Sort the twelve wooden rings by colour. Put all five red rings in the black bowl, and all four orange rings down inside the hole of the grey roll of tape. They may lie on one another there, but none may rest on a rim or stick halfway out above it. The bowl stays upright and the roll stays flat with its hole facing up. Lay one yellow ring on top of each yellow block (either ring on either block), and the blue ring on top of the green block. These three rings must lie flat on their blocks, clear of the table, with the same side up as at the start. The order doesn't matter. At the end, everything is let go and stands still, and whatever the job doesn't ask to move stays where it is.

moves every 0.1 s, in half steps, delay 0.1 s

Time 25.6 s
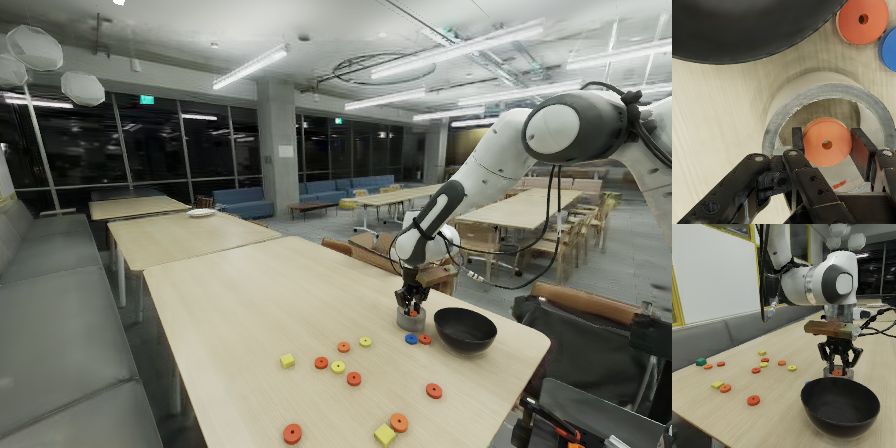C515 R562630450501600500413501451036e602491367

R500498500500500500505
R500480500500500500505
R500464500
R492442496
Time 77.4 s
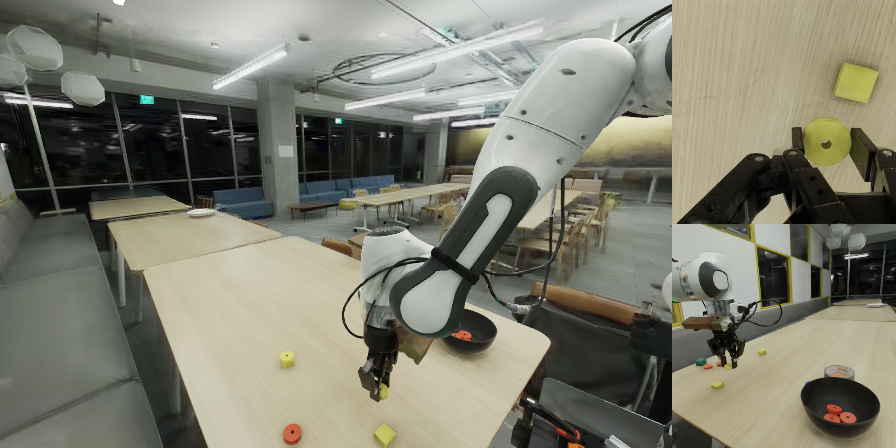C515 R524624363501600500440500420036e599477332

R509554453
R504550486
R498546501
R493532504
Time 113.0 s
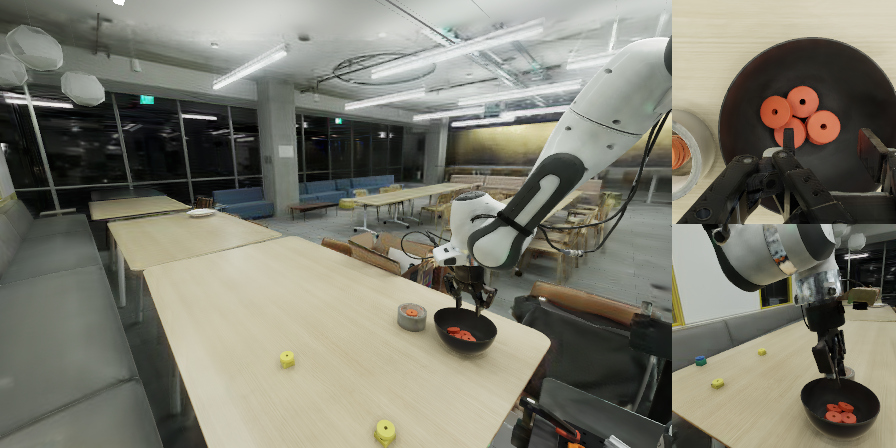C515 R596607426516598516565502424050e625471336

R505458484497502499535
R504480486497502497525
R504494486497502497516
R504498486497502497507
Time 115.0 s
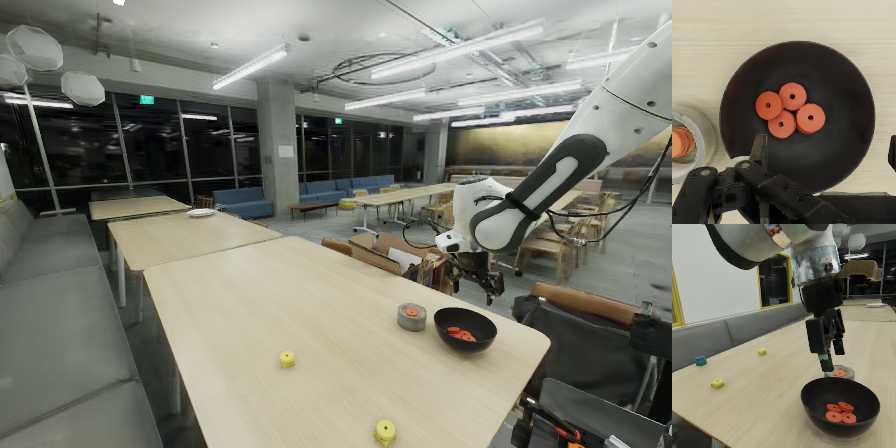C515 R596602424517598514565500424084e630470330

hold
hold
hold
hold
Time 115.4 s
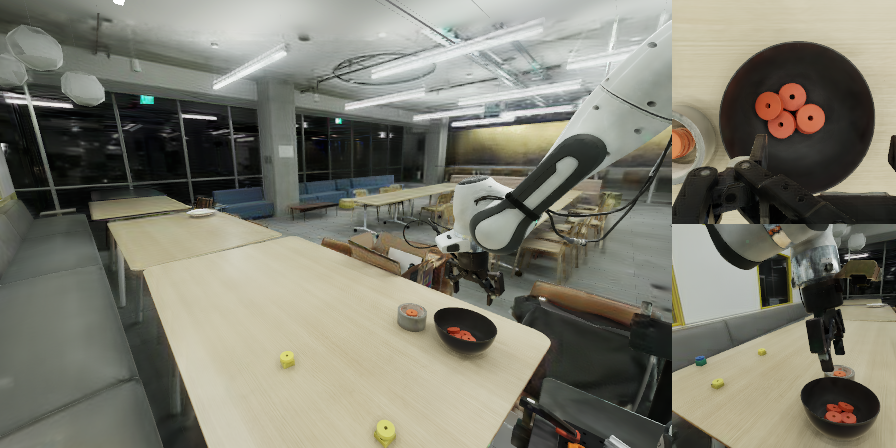C515 R596602424516598514565500424084e630470330

hold
hold
hold
hold
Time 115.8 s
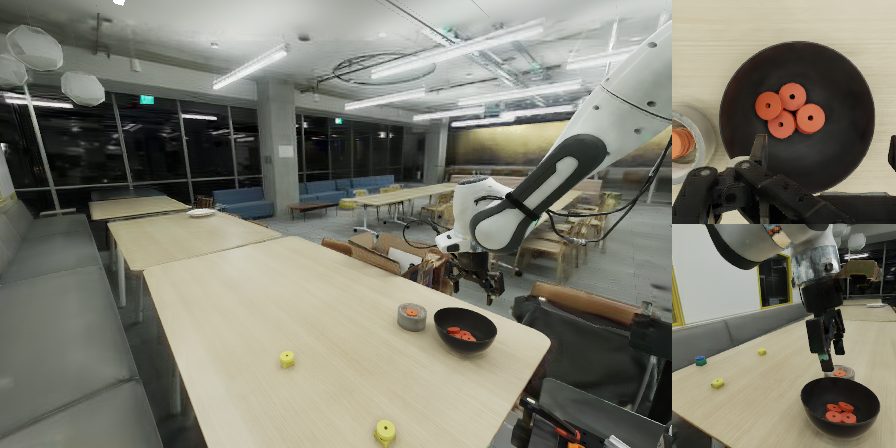C515 R596602424516598514565500424084e630470330

done
